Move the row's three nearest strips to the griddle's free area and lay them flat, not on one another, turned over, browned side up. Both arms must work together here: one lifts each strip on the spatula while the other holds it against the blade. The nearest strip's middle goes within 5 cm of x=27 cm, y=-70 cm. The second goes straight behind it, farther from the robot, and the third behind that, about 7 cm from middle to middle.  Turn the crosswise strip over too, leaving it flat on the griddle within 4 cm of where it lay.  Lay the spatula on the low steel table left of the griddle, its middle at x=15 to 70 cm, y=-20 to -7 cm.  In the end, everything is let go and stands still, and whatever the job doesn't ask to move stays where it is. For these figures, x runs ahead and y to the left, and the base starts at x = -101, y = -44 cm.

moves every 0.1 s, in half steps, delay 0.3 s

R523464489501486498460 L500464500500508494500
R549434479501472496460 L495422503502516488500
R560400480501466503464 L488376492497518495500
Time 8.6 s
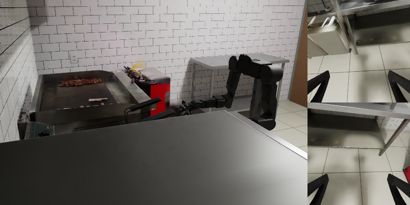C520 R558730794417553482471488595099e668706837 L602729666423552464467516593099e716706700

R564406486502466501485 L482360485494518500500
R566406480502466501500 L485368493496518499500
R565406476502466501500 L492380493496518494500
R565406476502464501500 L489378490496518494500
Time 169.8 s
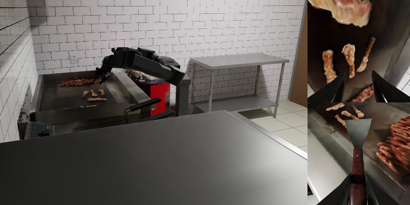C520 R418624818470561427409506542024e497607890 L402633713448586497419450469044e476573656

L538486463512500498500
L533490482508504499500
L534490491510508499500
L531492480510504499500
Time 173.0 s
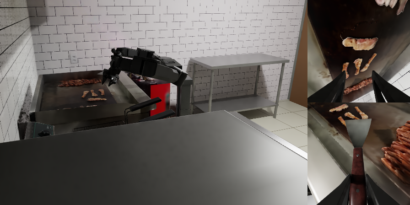C520 R418624812472561426408506540024e496607886 L421629690450585517418460459044e503579630

B487515515
B487515515
B487516515
B487516515
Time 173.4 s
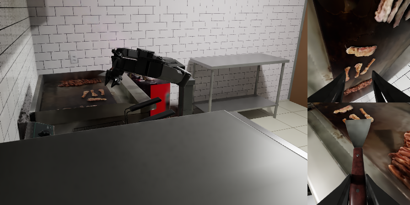C520 R421624803475561425407506536024e496607880 L428629681449585515419460457044e511579624

B487516515
B487516515
B487515515
B487515515
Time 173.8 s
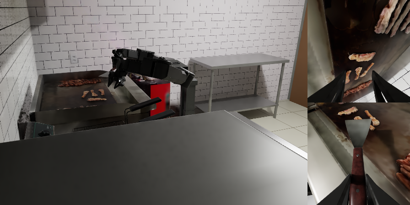C520 R423624796477561424406506534024e496607875 L434629674449585514421460454044e519579620

B487515515
B487516516
B487516515
B486516516
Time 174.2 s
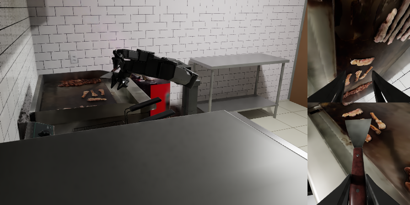C520 R425624789479561424405506531024e496607870 L439629668449585512422460452044e526579616

B486516515
B486515516
B487515515
B487515515
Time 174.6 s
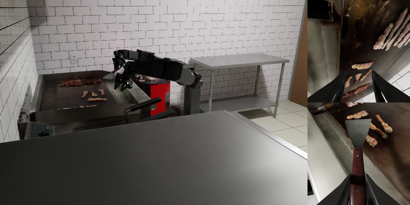C520 R428624781482561423404506528024e496607864 L447629660448585511424460449044e535579611

B487516515
B487516515
B487516516
B487516516
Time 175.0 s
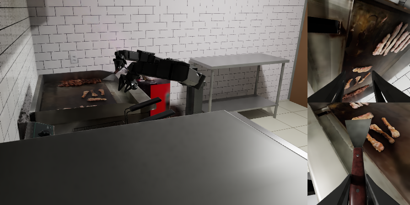C520 R432624774484561423403506525024e497607859 L453629654448585509425460447044e543579607

B487516515
B487516515
B487516515
B487515515
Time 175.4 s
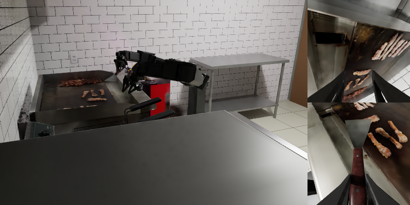C520 R435624766486561422403506522024e497607854 L460629647448585507427460445044e551579603

B487515515
B487515515
B487516515
B487516515
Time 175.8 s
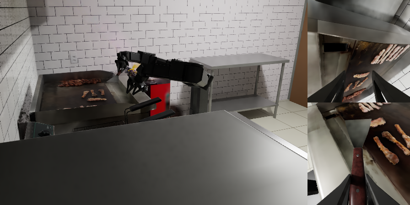C520 R438624759489561422402506519024e498607848 L467629641447585506429460443044e560579600

B487516516
B487516516
B487516516
B487516515
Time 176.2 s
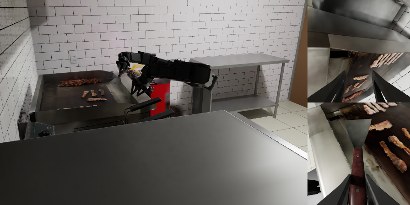C520 R442624752491561421401506516024e499607843 L475629635447585504430460440044e568579597

B487516515
B487516515
B487515515
B487515515
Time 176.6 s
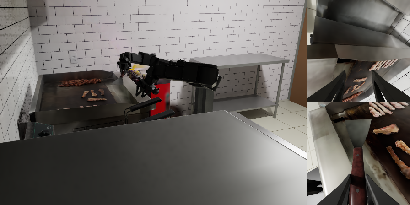C520 R446624745494561421401506513024e500607838 L482629629447585503432460438044e577579594

B487515515
B487516515
B487516515
B487516515
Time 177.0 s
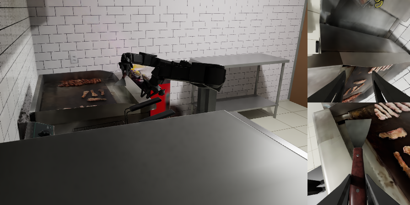C520 R450624739496561421401506510024e501607833 L490629623447585501434460436044e585579591

B487516515
B487516516
B487516516
B487516516
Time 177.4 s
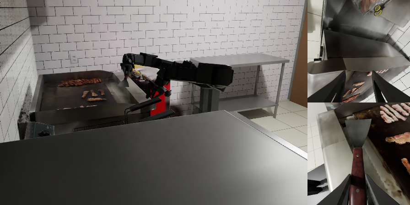C520 R454624732498561421400506507024e503607828 L497629618447585499436460434044e594579589

B487516515
B487516515
B487516515
B487516515
